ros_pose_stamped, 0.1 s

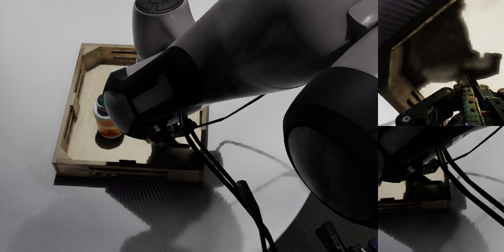R 604 43 21, 0 0 -100, 96 28 0, 5. Camera 160 278 806, 47 -30 -83, -54 -84 0
pose: {position: {x: 0.6043, y: 0.0433, z: 0.0205}, orientation: {x: -0.600, y: -0.800, z: 0.000, w: 0.002}}
gripper: {position: 0.0046}

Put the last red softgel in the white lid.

pose: {position: {x: 0.6235, y: 0.0357, z: 0.0392}, orientation: {x: -0.601, y: -0.799, z: 0.000, w: 0.002}}
gripper: {position: 0.0004}
